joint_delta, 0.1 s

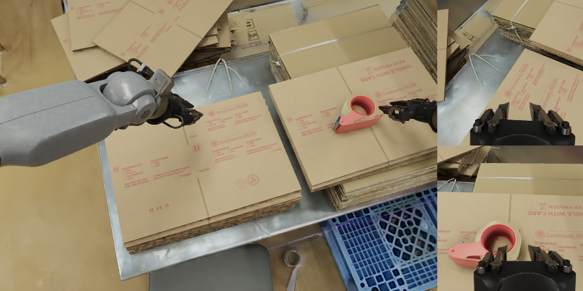R joints 66 12 -118 71 80 -28 -30, 595 -563 280, 60 18 -78, 30 -95 1, 39. L joints 114 73 -66 -92 -125 23 3, 580 -3 333, 37 -42 -83, -74 -67 0, 37. Camera 159 -41 1096, 38 -2 -92, -6 -100 0

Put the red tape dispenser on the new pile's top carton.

R568454501527450456482501 L500500500500500500500501
